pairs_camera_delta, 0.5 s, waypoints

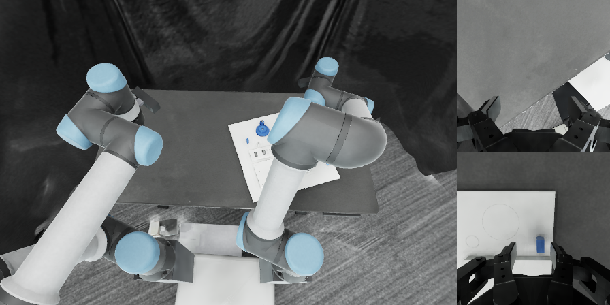R 354 -173 1184, 2 45 89, 96 -25 10, 45. L -276 -41 855, 1 45 89, 75 58 -30, 85. Camera 1046, -2 -46 -89

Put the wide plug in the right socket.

R: position x=+12 y=+1 z=+2 rotation rx=-0.3 ry=-0.2 rz=+0.1 grip=+1
